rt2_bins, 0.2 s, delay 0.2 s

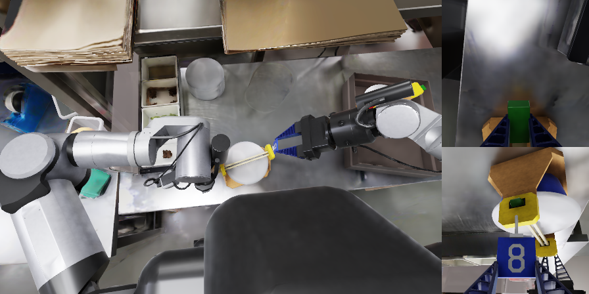R 315 -162 210, 10 64 -77, -99 13 -2, 37. L 261 76 142, -2 6 -100, 97 23 0, 20. Camera 136 33 819, 30 -3 -95, -11 -99 0

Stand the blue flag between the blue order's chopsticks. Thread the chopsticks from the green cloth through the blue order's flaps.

0 128 128 128 128 128 128 195 130 119 129 128 128 128 255
